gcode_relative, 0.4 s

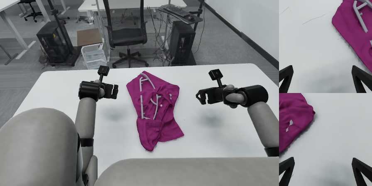R 520 -262 141, 67 17 -72, 24 -97 0, 89. L 559 225 141, 68 -17 -72, -24 -97 0, 89. Base. Camera 66 61 653, 68 1 -74, 0 -100 -1

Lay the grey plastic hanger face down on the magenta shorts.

M2
